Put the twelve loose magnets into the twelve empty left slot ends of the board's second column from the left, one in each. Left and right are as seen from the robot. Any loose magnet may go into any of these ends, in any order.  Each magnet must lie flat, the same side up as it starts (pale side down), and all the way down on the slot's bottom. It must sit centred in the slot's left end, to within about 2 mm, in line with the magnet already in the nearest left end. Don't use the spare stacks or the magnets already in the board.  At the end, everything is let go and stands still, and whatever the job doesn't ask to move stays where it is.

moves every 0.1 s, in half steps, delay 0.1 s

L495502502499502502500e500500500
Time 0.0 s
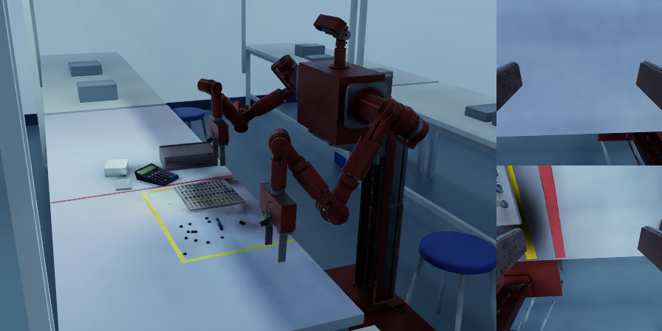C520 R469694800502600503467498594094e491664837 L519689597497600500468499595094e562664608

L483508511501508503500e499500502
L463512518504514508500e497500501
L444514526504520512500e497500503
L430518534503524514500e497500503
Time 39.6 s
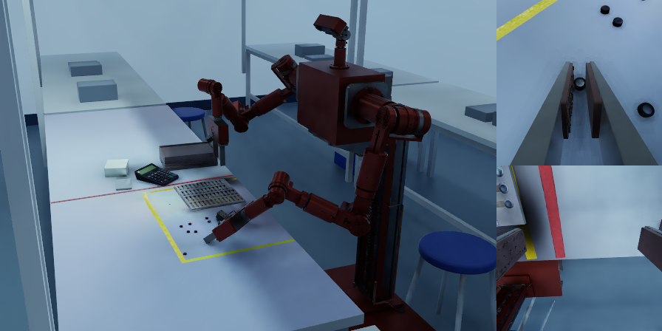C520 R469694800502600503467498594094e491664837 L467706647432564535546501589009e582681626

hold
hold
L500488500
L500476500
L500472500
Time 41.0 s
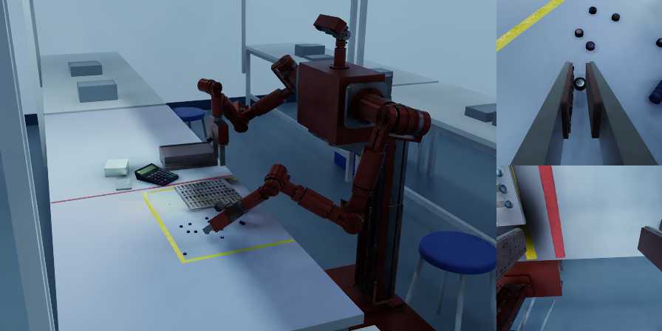C520 R469694800502600503467498594094e491664837 L464702667437563546557498582009e574678629

L500496762506548500500e423462553
L521496761502550501500e422454556
L538498731497546503500e428450557
L544504687492540504500e441452551
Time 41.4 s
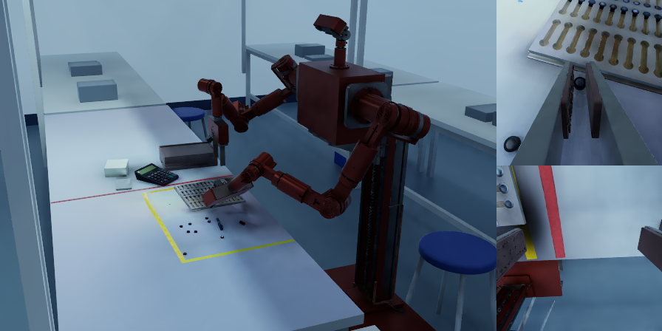C520 R469694800502600503467498594094e491664837 L468703720457562566582497557009e560670639

L537508631492530505500e455458541
L522504572494516504500e474474525
L508502524e490490509
L500500504
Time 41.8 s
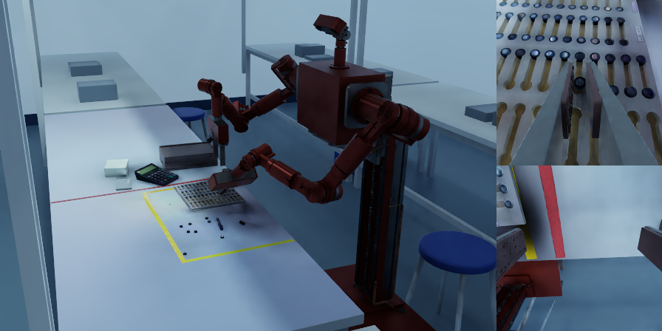C520 R469694800502600503467498594094e491664837 L473703740466564569590500544009e553664646

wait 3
L500502500
L499504497
L501504498
L500504500
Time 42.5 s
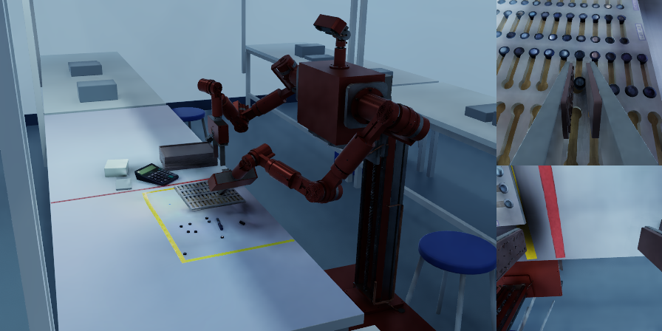C520 R469694800502600503467498594094e491664837 L473704739466564569590500544009e553664646

L498504499
L499504497
L500504500
L500504500
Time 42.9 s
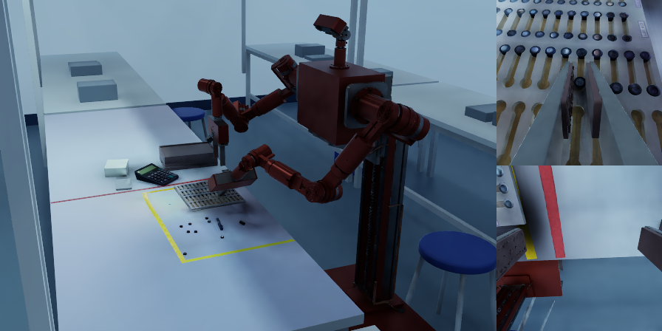C520 R469694800502600503467498594094e491664837 L473705739465564568590501544009e553664646

L500504500
L500504500
hold
hold
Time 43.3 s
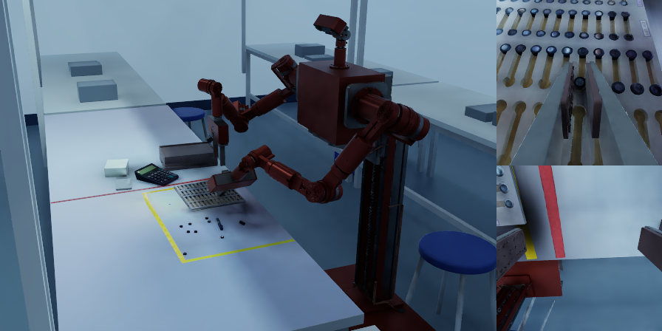C520 R469694800502600503467498594094e491664837 L472705739465564569590501545009e553664646

hold
L500500500500500500505
L500500500500500500506
hold
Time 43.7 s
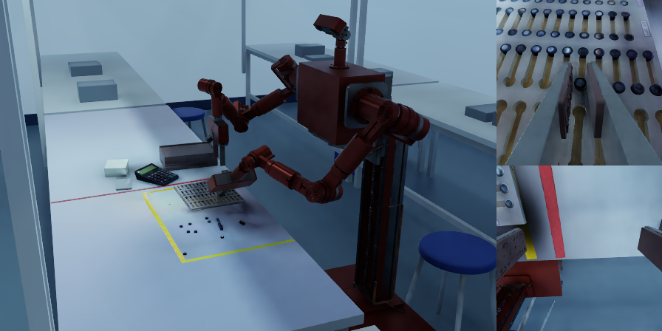C520 R469694800502600503467498594094e491664837 L472705739465564569590501545012e553664646

hold
L499490504502500501500
L496480505503502503500
L500476500500500500500
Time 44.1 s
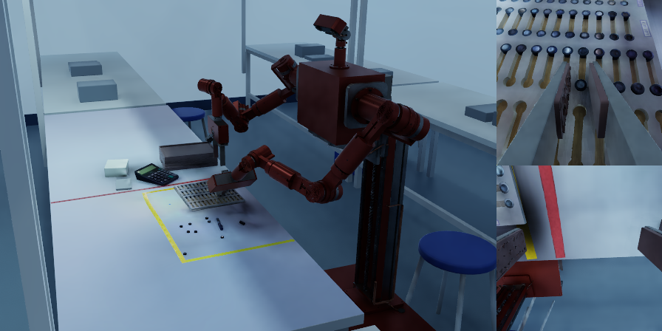C520 R469694800502600503467498594094e491664837 L473704740465563569590501544014e553664645

L504474495
L501482496
L500494500
hold
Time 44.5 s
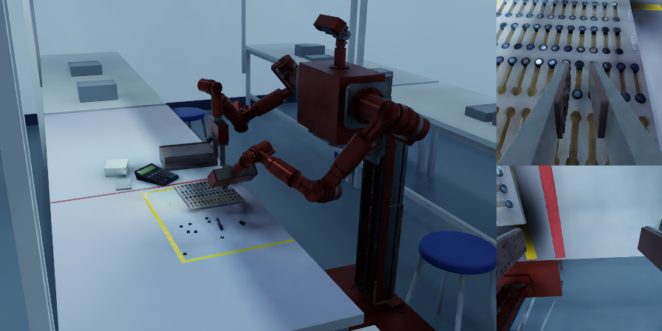C520 R469694800502600503467498594094e491664837 L473700739465563569590500544014e552663645

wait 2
L491498490500498500500e499498497
L472496460503490499500e503504491
L449496419504480500500e513514481
L430498378504470500500e520520473
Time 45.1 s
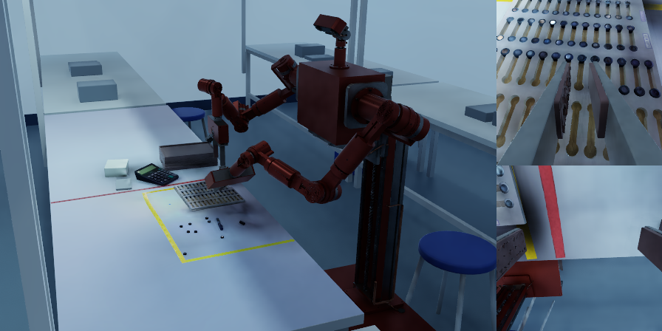C520 R469694800502600503467498594094e491664837 L467699730460562567586499551014e554665642

L421500337505460498500e527524467
L422506301503456499500e531526462
L433514271501452498500e536526460
L452516259498450499500e538526461
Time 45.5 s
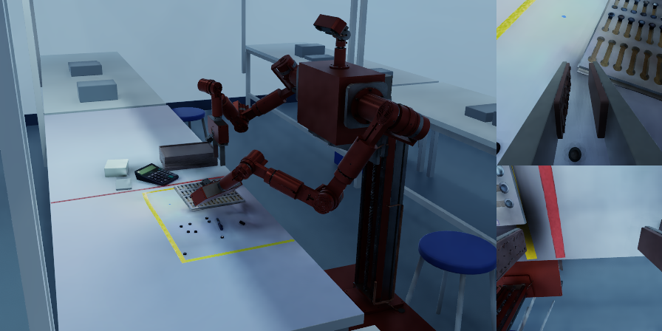C520 R469694800502600503467498594094e491664837 L451699689441561553565497576014e560670635

L474518258496452499500e538524465
L495518270496454499500e534518470
L511514297494460498500e533516474
L517510349494472498500e522510480
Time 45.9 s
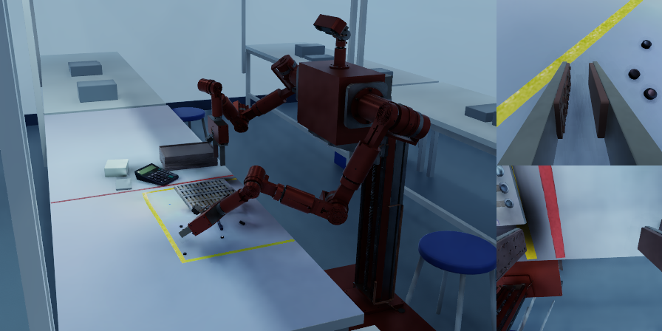C520 R469694800502600503467498594094e491664837 L448703639428563528536500593014e567674629

L513506411496484499500e513506488
L505502468500494500500e506502496
L502500494
hold
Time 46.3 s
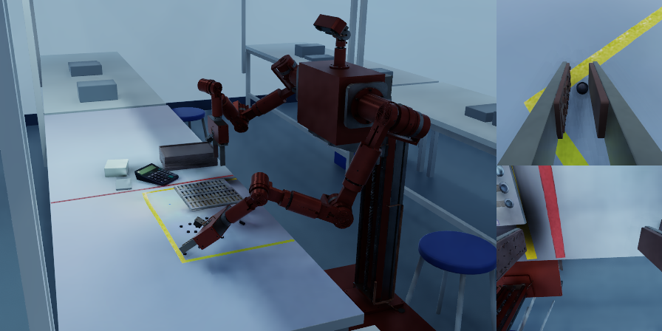C520 R469694800502600503467498594094e491664837 L450704628426564522529501596014e569675627

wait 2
L500502500
L500504500
L500506500
L500506500
L500506500e506500479
L500504500e507500475
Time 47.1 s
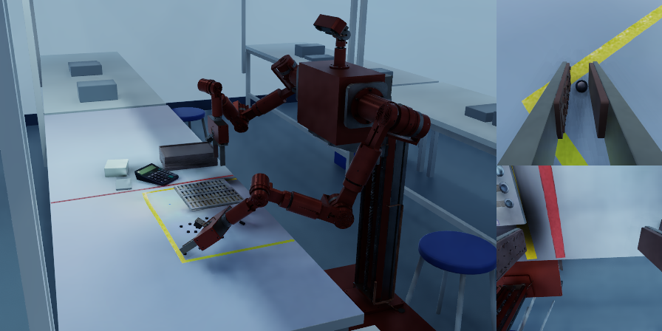C520 R469694800502600503467498594094e491664837 L450704628426563522529501596014e570675626

L501506498
L500506500
L500506500
L500504500
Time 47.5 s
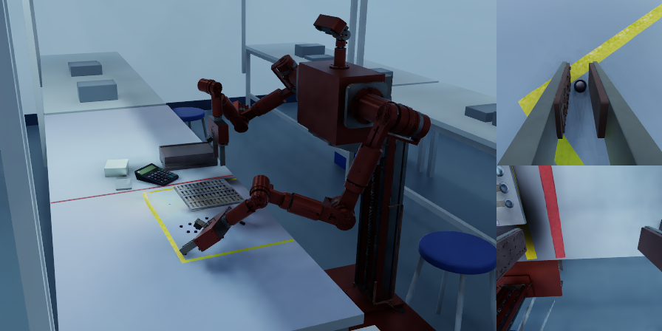C520 R469694800502600503467498594094e491664837 L450705628426564522529501596014e571675624

hold
Le502500488
Le502500488
hold
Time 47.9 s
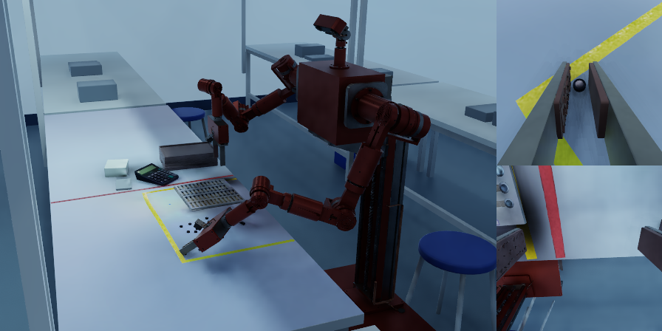C520 R469694800502600503467498594094e491664837 L450706628426564522529501596014e571675623

hold
hold
L499500502500500500491
L500500500500500500491
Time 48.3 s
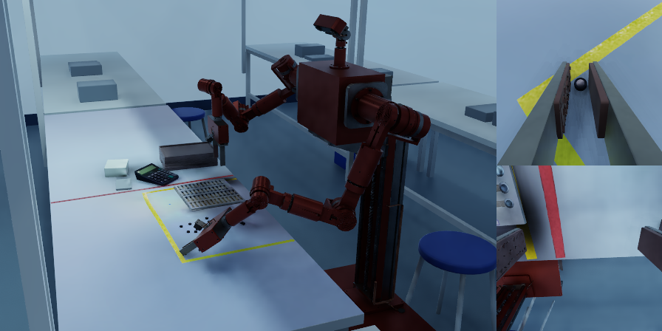C520 R469694800502600503467498594094e491664837 L450706628426564522529501596009e571675623

hold
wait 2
L500488500
L499476502
L500472500
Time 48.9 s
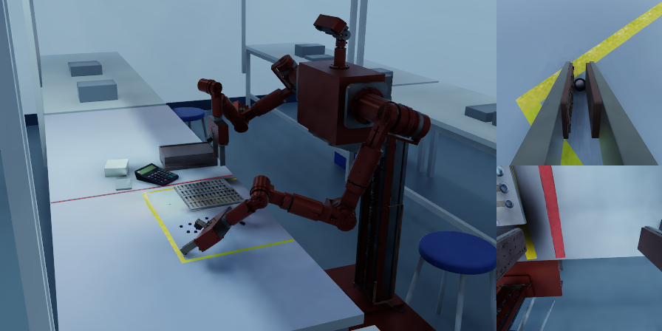C520 R469694800502600503467498594094e491664837 L450705628426564522529500596009e571675622

L500476500
L500488500
hold
hold
